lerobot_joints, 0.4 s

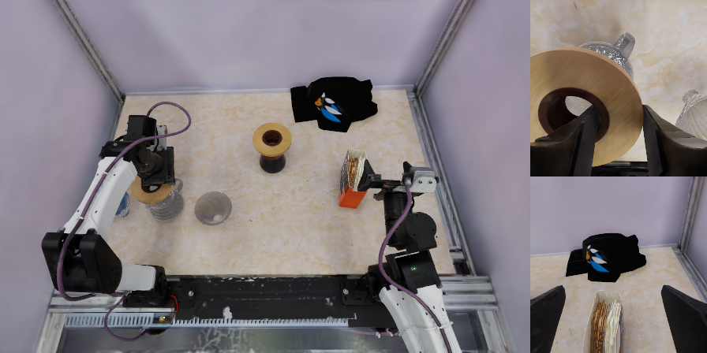R joints 12 13 22 4 15 0, 243 -298 284, 98 -5 19, -4 -100 -7, 91. L joints -3 79 68 -55 -2 -7, 289 288 146, 39 0 -92, 5 -100 2, 40. Camera -157 -31 955, 49 3 -87, 0 -100 -4
{"right_j1.pos": 12.4, "right_j2.pos": 12.5, "right_j3.pos": 21.6, "right_j4.pos": 3.6, "right_j5.pos": 14.6, "right_j6.pos": 0.4, "right_grip.pos": 100, "left_j1.pos": -3.5, "left_j2.pos": 79.0, "left_j3.pos": 67.9, "left_j4.pos": -55.2, "left_j5.pos": -1.9, "left_j6.pos": -6.7, "left_grip.pos": 44}

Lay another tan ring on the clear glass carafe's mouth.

{"right_j1.pos": 12.4, "right_j2.pos": 12.5, "right_j3.pos": 21.6, "right_j4.pos": 3.6, "right_j5.pos": 14.6, "right_j6.pos": 0.4, "right_grip.pos": 100, "left_j1.pos": -6.1, "left_j2.pos": 75.3, "left_j3.pos": 64.9, "left_j4.pos": -54.7, "left_j5.pos": -3.6, "left_j6.pos": -9.1, "left_grip.pos": 0}
